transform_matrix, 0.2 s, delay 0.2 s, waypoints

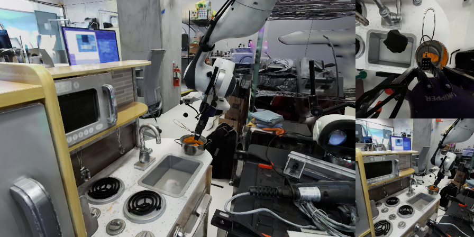R 578 -327 100, 30 6 -95, 16 -99 -2, 28. Camera 290 438 476, 42 -84 -34, -89 -45 0
matrix: 0.941 0.157 0.299 0.578 0.144 -0.988 0.065 -0.327 0.305 -0.018 -0.952 0.100; gripper: 0.028

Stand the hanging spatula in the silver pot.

matrix: 0.949 0.155 0.275 0.596 0.148 -0.988 0.048 -0.352 0.279 -0.005 -0.960 0.092; gripper: 0.000
